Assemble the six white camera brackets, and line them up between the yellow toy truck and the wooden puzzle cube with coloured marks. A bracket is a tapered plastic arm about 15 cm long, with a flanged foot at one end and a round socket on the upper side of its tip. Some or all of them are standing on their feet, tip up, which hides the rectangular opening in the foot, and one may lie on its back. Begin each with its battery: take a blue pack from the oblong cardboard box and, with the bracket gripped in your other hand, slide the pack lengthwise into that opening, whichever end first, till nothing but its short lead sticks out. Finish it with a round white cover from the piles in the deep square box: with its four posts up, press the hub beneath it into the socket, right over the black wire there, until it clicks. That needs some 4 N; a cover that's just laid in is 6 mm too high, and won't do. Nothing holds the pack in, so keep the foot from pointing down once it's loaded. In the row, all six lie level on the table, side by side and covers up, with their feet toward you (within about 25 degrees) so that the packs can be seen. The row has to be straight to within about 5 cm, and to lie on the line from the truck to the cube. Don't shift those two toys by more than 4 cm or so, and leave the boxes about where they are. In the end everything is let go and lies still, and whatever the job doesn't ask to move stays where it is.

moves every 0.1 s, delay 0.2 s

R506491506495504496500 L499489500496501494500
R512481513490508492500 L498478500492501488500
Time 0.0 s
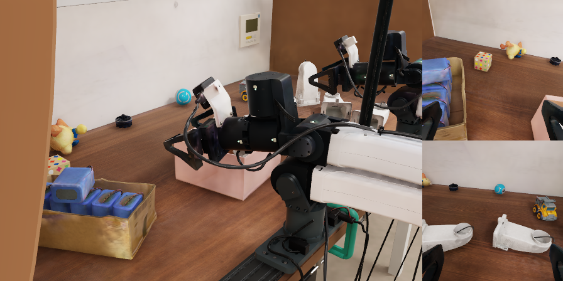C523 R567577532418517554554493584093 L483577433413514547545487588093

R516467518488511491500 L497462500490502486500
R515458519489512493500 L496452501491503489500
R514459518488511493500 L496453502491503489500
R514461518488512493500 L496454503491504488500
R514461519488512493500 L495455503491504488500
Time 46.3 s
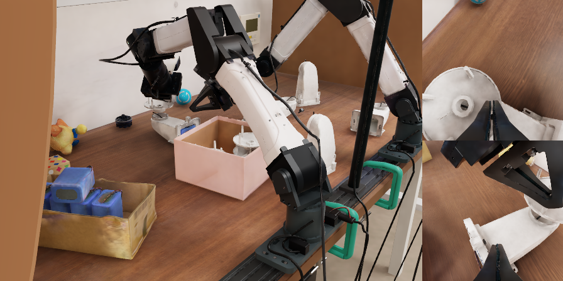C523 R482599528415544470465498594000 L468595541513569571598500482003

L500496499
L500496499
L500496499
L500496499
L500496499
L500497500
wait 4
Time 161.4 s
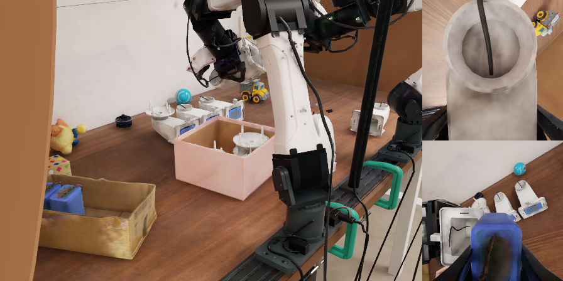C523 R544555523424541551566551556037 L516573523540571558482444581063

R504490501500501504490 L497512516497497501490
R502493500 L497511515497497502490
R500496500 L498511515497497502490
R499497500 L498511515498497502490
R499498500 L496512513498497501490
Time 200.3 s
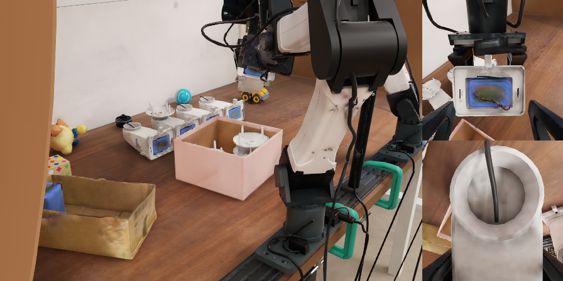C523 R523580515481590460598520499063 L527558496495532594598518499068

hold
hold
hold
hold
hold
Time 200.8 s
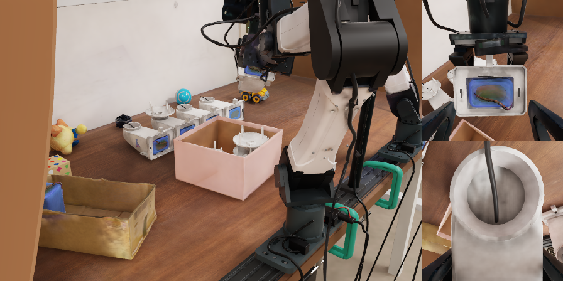C523 R524580515481590460598520499063 L527557496495532595598518499068

R500499511503497501490 L487504492498496498500
R501498524507493501490 L475507484497491496500
R500496535510490502490 L467509479496488494500
R496499530509491503490 L478507486497491495500
R495508530509489501490 L478508486497491494500
R497513532510488499490 L474511483496490493500
R497513538511487499490 L467512478496488492500
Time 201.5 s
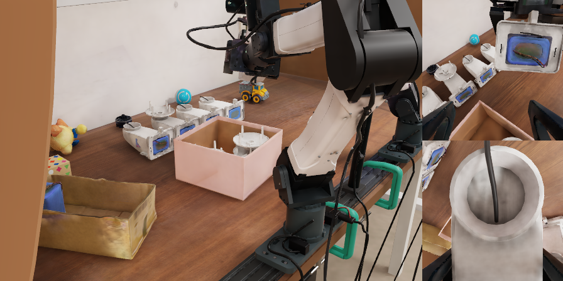C523 R525576524480592466597524509063 L515560489485537591598513511068

R498512531510490499490 L478508485498492494500
R498512531510489499490 L479508486498492494500
R497513533511488499490 L475510483497491493500
R497515539512487500490 L468512479496488492500
R499515532509490498490 L478507486497492494500
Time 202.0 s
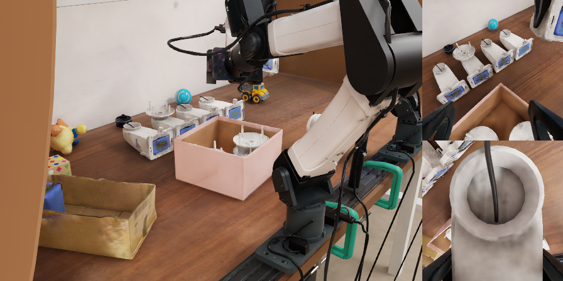C523 R525577536482595475594524524063 L502564481473544586596507527068

R499515532509489498490 L479506487498493494505
R497515535511488499490 L474506486497491494505
R498517540512487499490 L466508483496489493500
R499515533510490499490 L475503490498492495500
R498517534510489499490 L474498491499492497500
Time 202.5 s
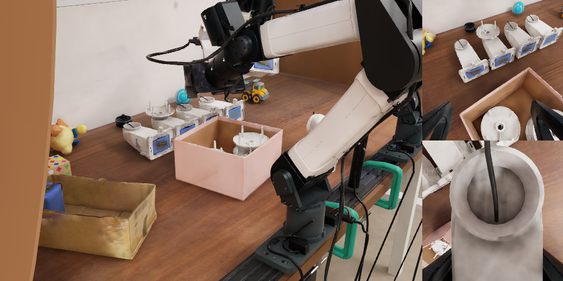C523 R526579547484597483590522538063 L490570472464553577591501542073

R497518536511488499490 L470497488499491496500
R497521541512487499490 L463500484497489495500
R498518533510490498490 L473498490498492496500
R499519533510490498490 L473499490498493497500
R498519536511489499490 L469499487498491496500
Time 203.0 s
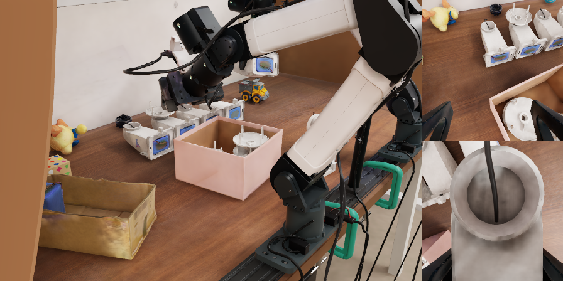C523 R527582559483598493584518551063 L478574464457559568583497556073

R499523541512487499490 L462502483497489495500
R502524531509490496490 L471500490498492497500
R504529530508490495490 L471500490498492498500
R503532531509489495490 L467501486497491497500
R503535537510488496490 L460503481496488495500
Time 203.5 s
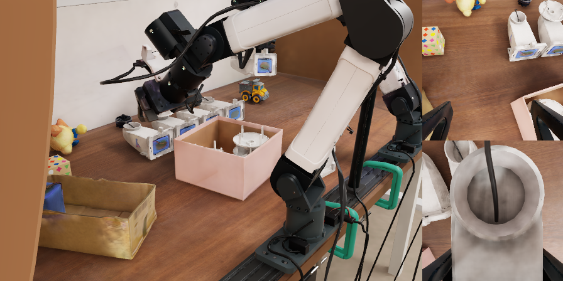C523 R526583572478597505576514563063 L467576458453565560575494566073

R506532529507491494490 L469501487496491497500
R505535526506491494490 L469501487496491498505
R500537526506491495490 L464502483495489497505
R498542528506491495490 L457505477494486496500
R502538521504494494490 L467504483495488497500
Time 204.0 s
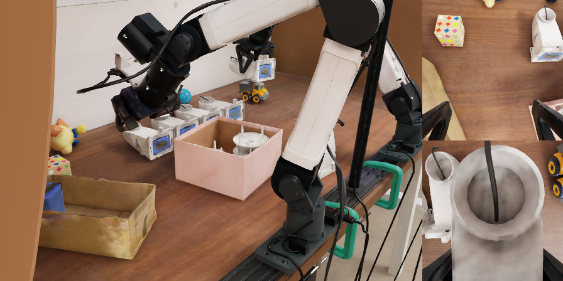C523 R525589583475596514567508573063 L456579451451571550565491575077

R499540516502496494490 L467504482495488497500
R494541512501498495490 L463504480495487497500
R490544512501499496490 L458506477494485496500
R492538510500500496490 L467506481495488497500
R492533506500500496490 L471504484495489498500
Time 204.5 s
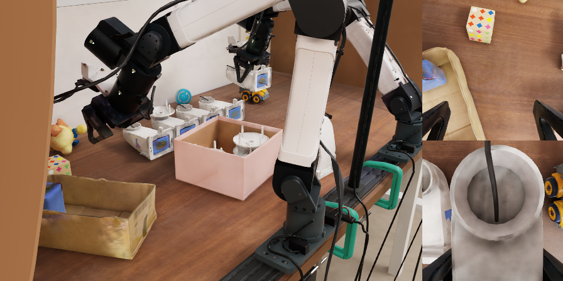C523 R523600589475596515563504577063 L443583443450577538552492585077

R491527505501500497490 L473503485496490498500
R489523506502500498490 L473503486496491498500
R490521506502501498490 L476503487496491498500
R490519505502501498490 L480503490496493499500
R489517504503501498490 L482502491497493499500
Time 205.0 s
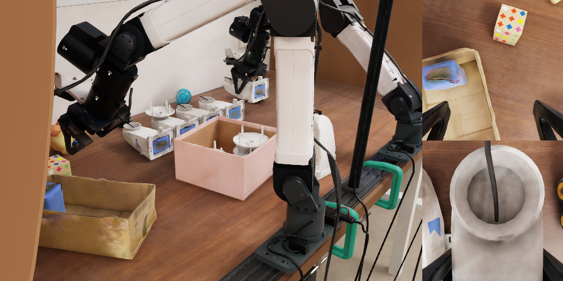C523 R523608590477596513563504577063 L435585438450581530543493590077

R488515503503501499490 L483502491497494499500
R489515503 L483502492497494499500
R490517502 L484502492497494500500
R492520501 L484503492497495500500
R493519501501501497490 L487502493497495500500
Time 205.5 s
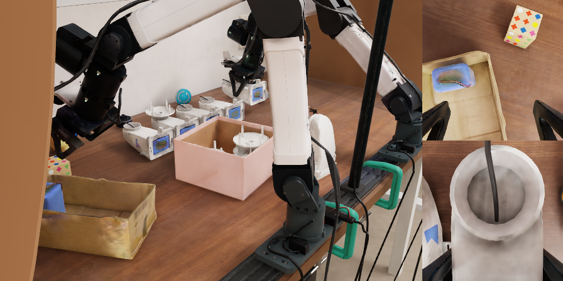C523 R521609591476596515563503578063 L431585436450582527539494592077

R493517501501501497490 L489501495497496500500
R494515501 L491501496497497500500
R494513502 L491500497498497500500
R493512502 L491501497498498500500
R493511502 L491501498498498500500
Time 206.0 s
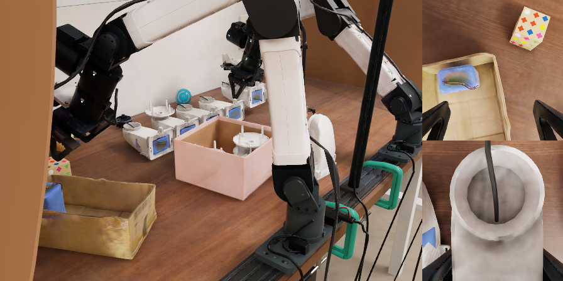C523 R521611590477596514563503578063 L430586435450583525537494593077

R495510501 L493501498
R498505501 L496501498
R499500502 L498500499
R499498503
R499498502
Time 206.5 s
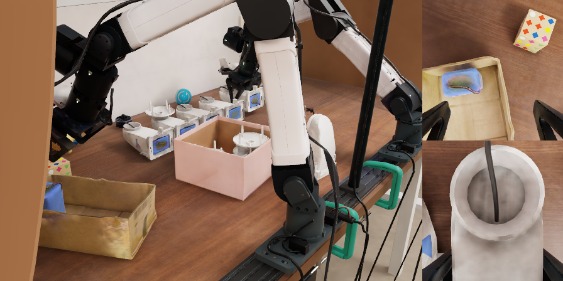C523 R519614590480597515563501577063 L428586434449583523535496594077

hold
hold
hold
L489505492498495498500
L478508486497492496500
L473511481496490495500
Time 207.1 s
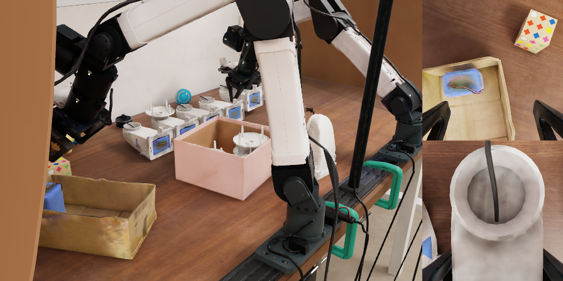C523 R519614591479596516564501577063 L427586434450584522534496594077

L478509482497490496500
L485510488497493497500
L491511493498495497500
L495513495498497497500
L497513495499498497500
